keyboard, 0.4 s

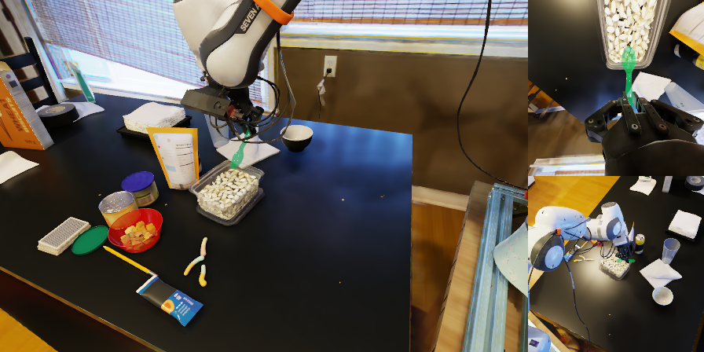R -56 333 665, 21 93 30, -81 0 59, 17. Camera 515, -3 59 81, 100 5 0

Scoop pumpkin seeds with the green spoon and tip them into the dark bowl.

> x17
